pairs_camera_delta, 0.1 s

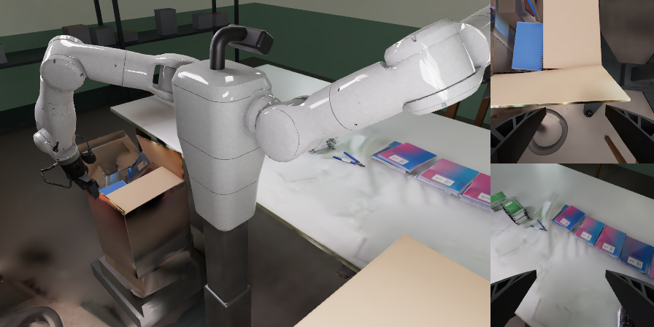R 546 -170 918, 16 40 90, 96 14 -24, 89. L -564 103 1334, 15 73 67, 76 35 -54, 90. Camera 779, 0 -86 -52

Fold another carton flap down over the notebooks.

R: position x=+0 y=+0 z=+0 rotation rx=+0.0 ry=+0.0 rz=+0.1 grip=+1 | L: position x=+10 y=-3 z=+11 rotation rx=+0.1 ry=+0.4 rz=-0.1
